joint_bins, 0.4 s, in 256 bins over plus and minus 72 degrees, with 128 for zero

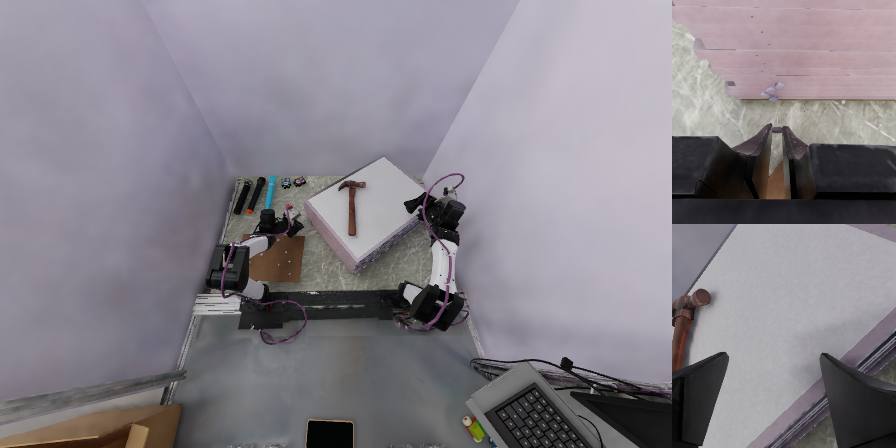R joints -24 62 51 -12 -31 21, 341 -351 252, 93 15 -33, -4 -85 -52, 87. L joints -7 86 34 20 44 23, 344 155 87, 53 -76 -37, -82 -57 1, 10. Camera -170 18 977, 51 -3 -86, -2 -100 3

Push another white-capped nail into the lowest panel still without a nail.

128 128 128 128 128 128 255 123 134 132 131 123 125 9
